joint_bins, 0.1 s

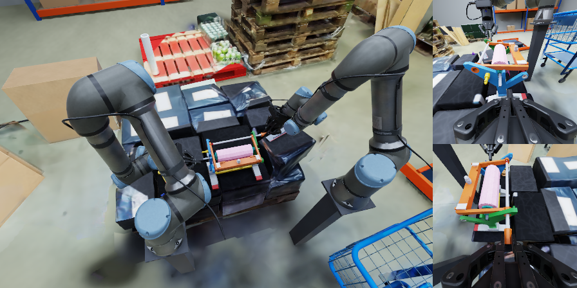R joints -66 -123 -130 -4 118 -64, 456 -199 202, 0 53 -85, 100 2 1, 19. L joints -62 -128 -141 -37 42 -222, 365 216 167, -3 -85 -52, -100 5 -4, 0. Camera -264 245 1146, 59 -12 -79, -22 -98 -1

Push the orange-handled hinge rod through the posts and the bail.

128 128 128 128 128 128 1 129 123 127 135 126 124 0
